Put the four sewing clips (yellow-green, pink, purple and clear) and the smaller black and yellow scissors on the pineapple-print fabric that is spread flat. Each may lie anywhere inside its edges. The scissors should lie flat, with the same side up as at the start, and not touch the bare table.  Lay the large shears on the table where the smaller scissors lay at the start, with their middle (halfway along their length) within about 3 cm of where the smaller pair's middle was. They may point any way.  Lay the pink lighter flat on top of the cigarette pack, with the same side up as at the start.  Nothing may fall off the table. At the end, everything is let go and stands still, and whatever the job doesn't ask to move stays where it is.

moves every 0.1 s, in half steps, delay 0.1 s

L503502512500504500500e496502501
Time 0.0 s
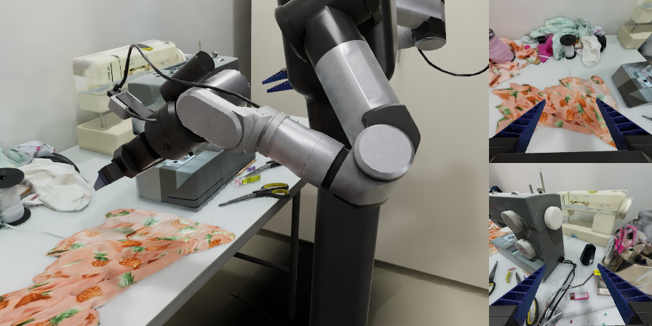C523 R512596637404528491491501600104e619543599 L436597469431559543553499585103e541570418

L509508541502514498500e484506500
L520514584503526495500e467510501
L535520615503538493500e451512501
L555524639502550491500e441514503
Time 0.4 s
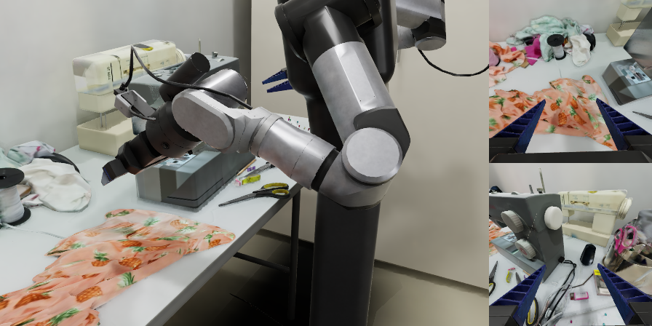C523 R512596637404528491491501600104e619543599 L439599481439560552563497577103e537571418

L575526647500556492500e431512505
L595526645496562493500e428510508
L613528631494566493500e424506508
L621530611493566495500e424500510
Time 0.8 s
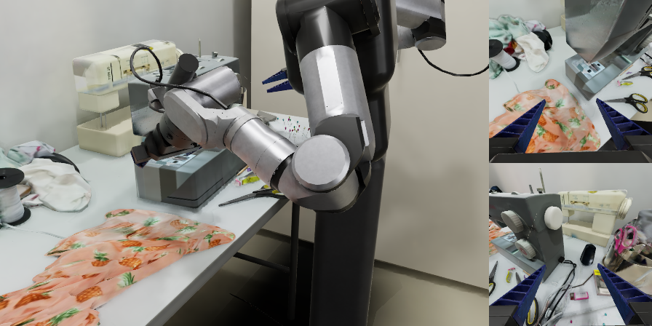C523 R512596637404528491491501600104e619543599 L456604510469563571589494545103e524573419

L625534583490562494500e429496512
L621532557489558494500e435494510
L607532532487552497500e443492510
L587528516489544498500e453490508
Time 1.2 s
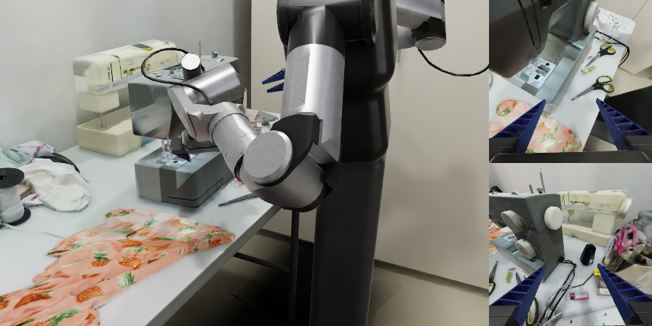C523 R512596637404528491491501600104e619543599 L481610526503569573600492503103e510572421

L564522504491532498500e466490505
L537516500494518499500e480494504
L514508499498506500500e492498502
hold
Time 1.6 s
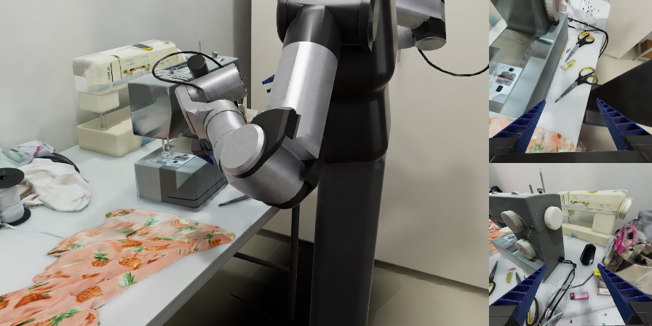C523 R512596637404528491491501600104e619543599 L492614528517572567598491484103e504571422

hold
hold
hold
L503504503498504500500e493504508
L508512519498514502500e479514527
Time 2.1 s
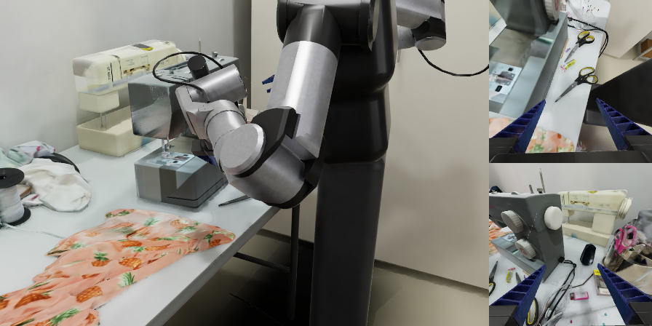C523 R512596637404528491491501600104e619543599 L492615527518572567598491484103e503571423

L517522541497528507500e463526553
L529532557496542511500e448532579
L541538567493556514500e436528602
L549544563490566519500e430518618
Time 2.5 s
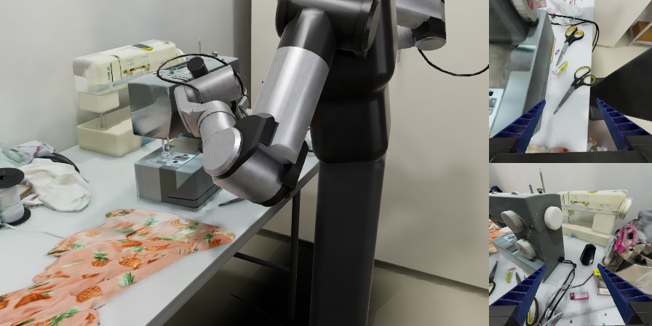C523 R512596637404528491491501600104e619543599 L497620536529575559592496460103e496576435

L551546554487572525500e432506628
L545548539482572529500e440492628
L534542525480570531500e449482624
L515538513480562531500e462476607
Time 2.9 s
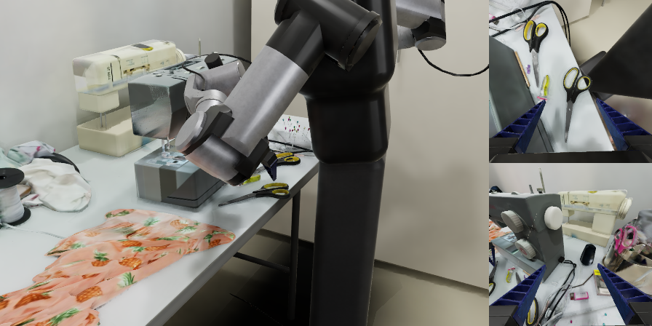C523 R512596637404528491491501600104e619543599 L507629546538587533560504420103e483577459

L503528503483548526500e475476581
L496516501489528517500e486482548
L496506501495510507500e494492518
hold
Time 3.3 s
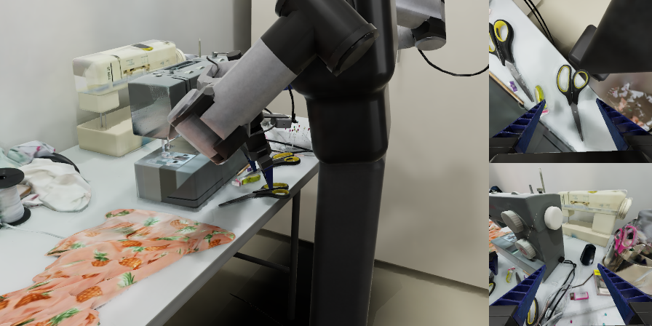C523 R512596637404528491491501600104e619543599 L509634547531594514534503406103e479573474

hold
hold
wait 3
L500504498498500502460
L499508496498498502460
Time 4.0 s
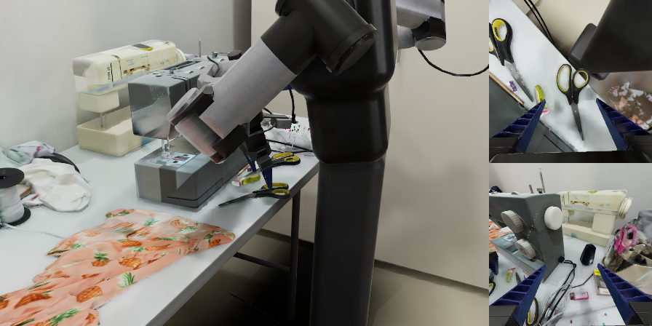C523 R512596637404528491491501600104e619543599 L508634547530594513534503406097e478572475

L502510498497498503460e481480506
L502510498497498505472e477474509
L495510495497498507484
L497510495497498503495
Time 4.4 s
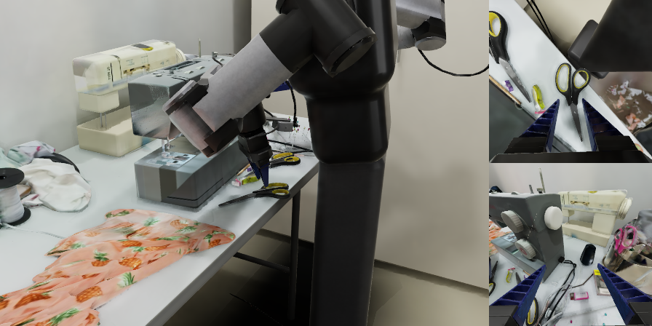C523 R512596637404528491491501600104e619543599 L508636546527596512535502407045e476570476

L500510498498498502500
L500508498e489488506
L502508500e487484505
L498508498
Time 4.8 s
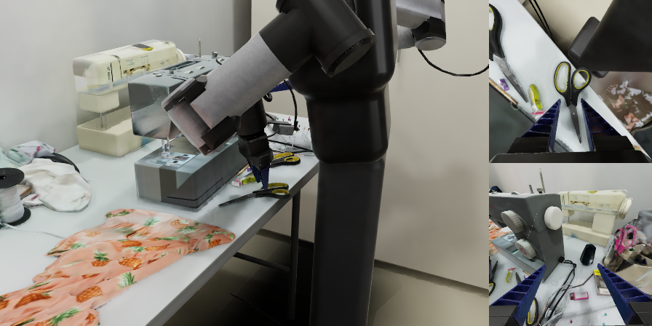C523 R512596637404528491491501600104e619543599 L508638546525596512537502407042e475569477

L500510498
L500510498
L500512498
L502512498e493492506
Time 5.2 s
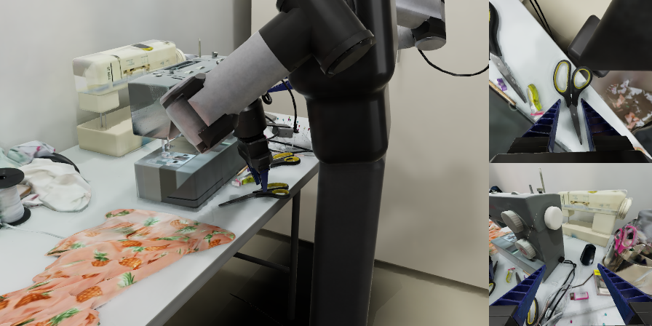C523 R512596637404528491491501600104e619543599 L508639546525596511537502407042e474568477

L502510500e491488506
L498506498
hold
L500502498
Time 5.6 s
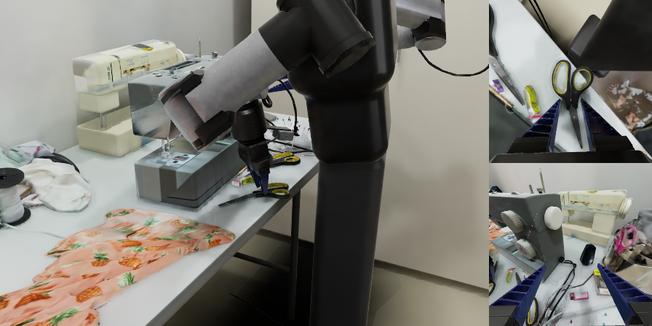C523 R512596637404528491491501600104e619543599 L508641546525596511536502407042e473567477

hold
L500504498e493490506
L500504500e491488506
L498504498
hold
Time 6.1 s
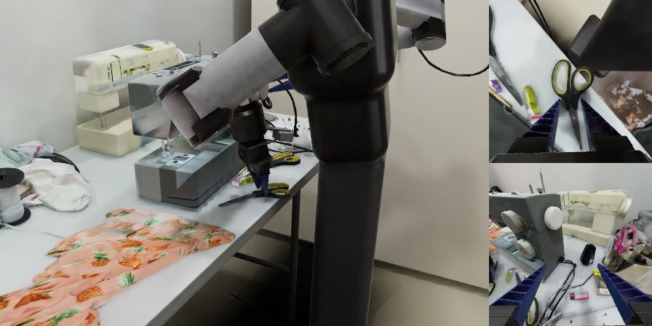C523 R512596637404528491491501600104e619543599 L508642546525596511536502407042e472566478

L500504500
hold
L500504500
Le493490508
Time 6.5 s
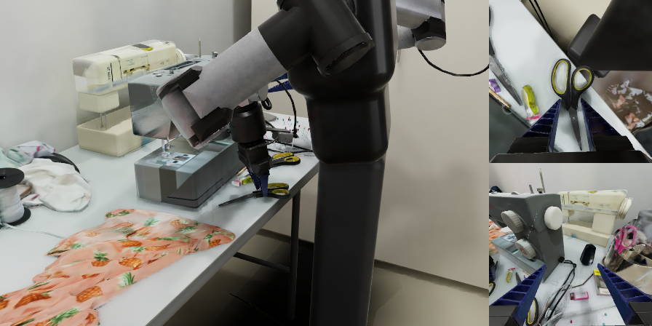C523 R512596637404528491491501600104e619543599 L508643546525596511537501407042e472565478

L502504500e493490508
L498504498
hold
L498502500
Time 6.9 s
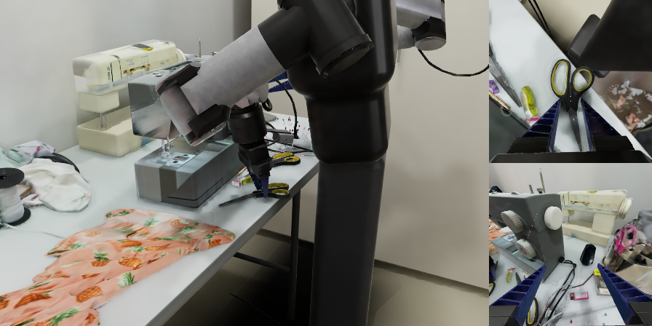C523 R512596637404528491491501600104e619543599 L508643546525596511537501407042e471564478

L498502500
L498504500
L500500500
hold
L500498500
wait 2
L500496500
L500496500500500500460
L500498500500500500460
L500498500500500500469
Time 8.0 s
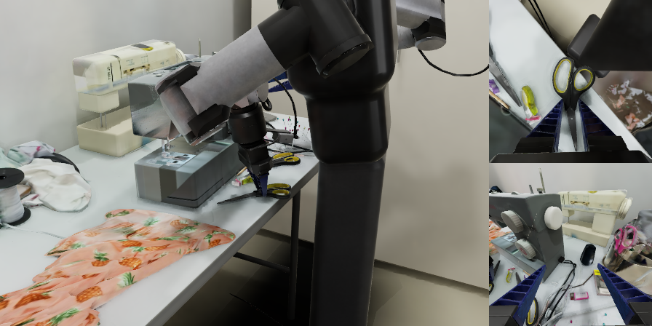C523 R512596637404528491491501600104e619543599 L508643546525596511537501407032e471564478

L500498500500500500469
L500498500500500500469
L493466477504500499490
L486434454506500499490
L477426433508498498490
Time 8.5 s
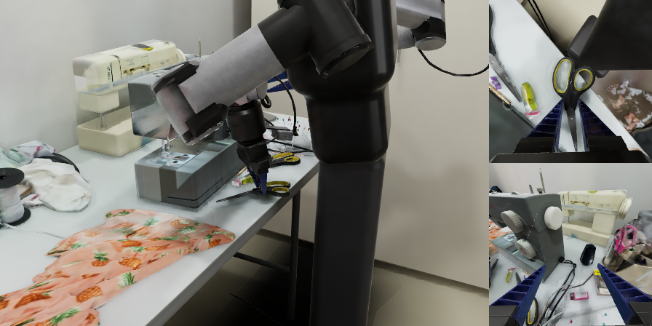C523 R512596637404528491491501600104e619543599 L507639542526596512537502407032e470562473

L477434425510498498490
L476440417510498498490
L478438417510500498490
L487462452506500499490
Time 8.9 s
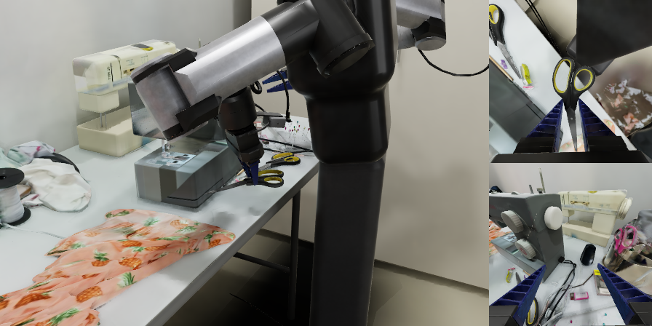C523 R512596637404528491491501600104e619543599 L501625526526595519539507408032e465553454

L499488488
L507500503
L504502501
hold
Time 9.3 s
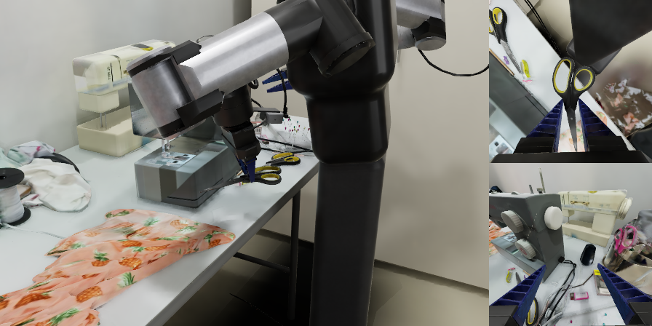C523 R512596637404528491491501600104e619543599 L500622522526594520539509408032e466549447

hold
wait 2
L493504495498496498490e499496496
L469516482493486495490e499486486
L434532461486472493490e500470471
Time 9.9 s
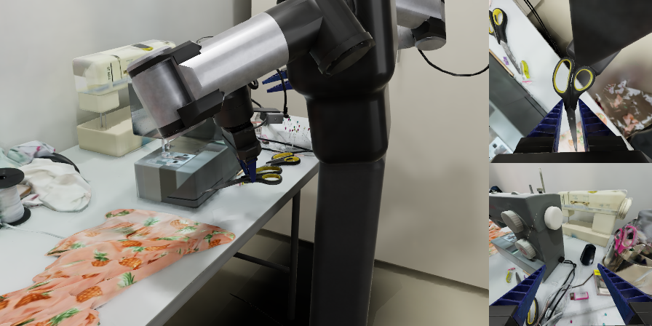C523 R512596637404528491491501600104e619543599 L500623522528594520541507409032e466549446

L400540444482458494490e500458461
L370542430480446494490e503450456
L343536418485436497490e506444454
L320524406488428503490e512440450
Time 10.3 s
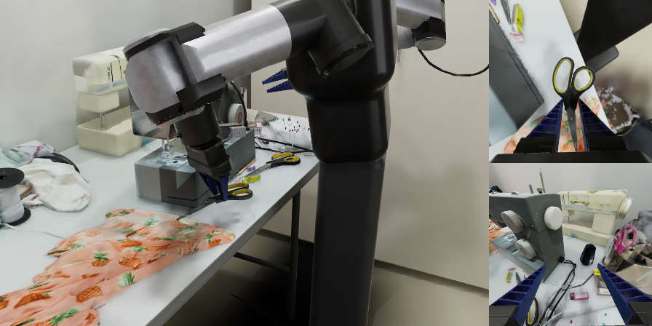C523 R512596637404528491491501600104e619543599 L479630510528594518567495426032e466541438

L312510392492428508490e516442453
L315494387497432515490e519446457
L334484387500438516490e520452463
L371478406499452515490e517464474
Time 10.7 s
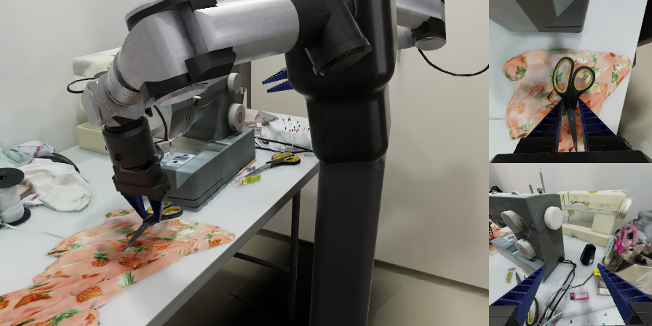C523 R512596637404528491491501600104e619543599 L443632489511596525594498467032e469530429

L421482438498472511490e511480483
L468490474499490506490e505490493
L491496496
hold
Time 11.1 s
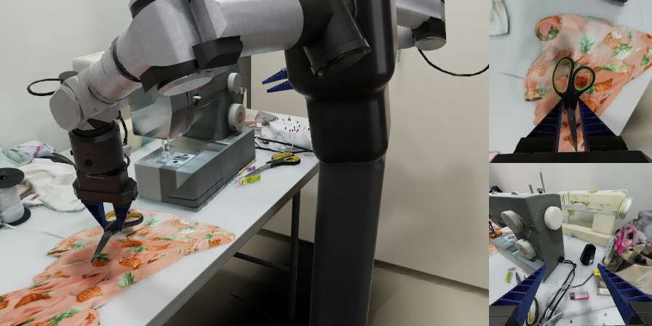C523 R512596637404528491491501600104e619543599 L430629478501597526599503484032e471526425

hold
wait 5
L496518501500498500490
L495536503500496498490
L497546503
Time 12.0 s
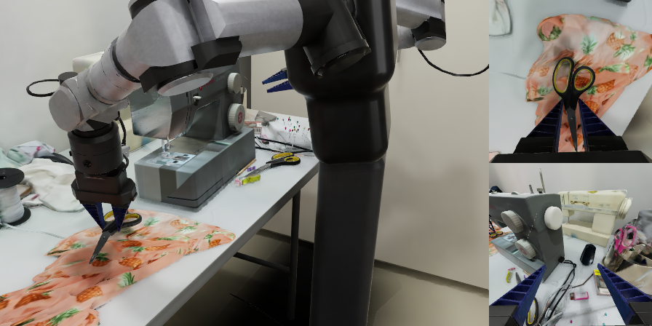C523 R512596637404528491491501600104e619543599 L429630479500597526599504485032e471526426

L496544501
L500530498
L501518496
L500508498500500500514
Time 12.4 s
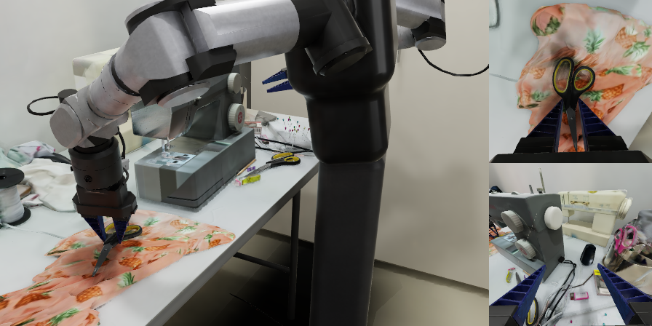C523 R512596637404528491491501600104e619543599 L428637479501597526599503486032e469531429

L502506500500500500514
L502504500500500500512
L502504498
L502504498
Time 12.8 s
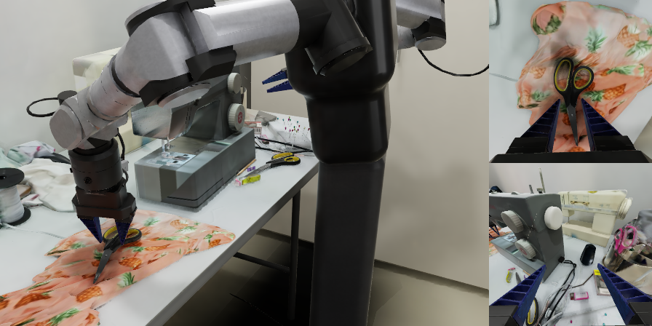C523 R512596637404528491491501600104e619543599 L428638479500597526599503486044e469531429

hold
hold
L500484500
L500468500
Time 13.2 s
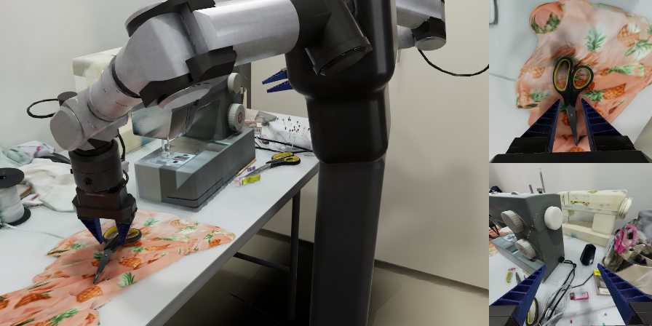C523 R512596637404528491491501600104e619543599 L428638479501597526599503486044e470531428

L512458508505504505483
L528460514510508508483
L523478509507506505490
L511494504
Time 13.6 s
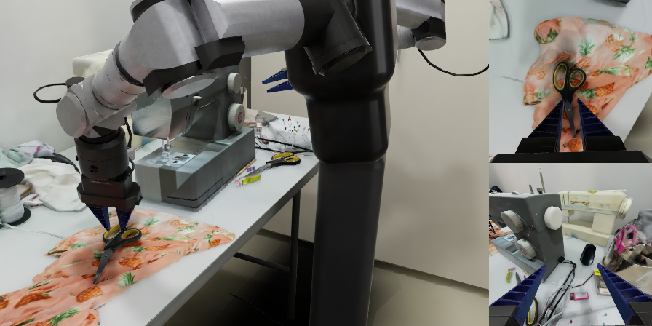C523 R512596637404528491491501600104e619543599 L431631480499596529598507484028e472527424

hold
hold
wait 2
L518504517499506496500e495504505
L571512560498524490500e486518521
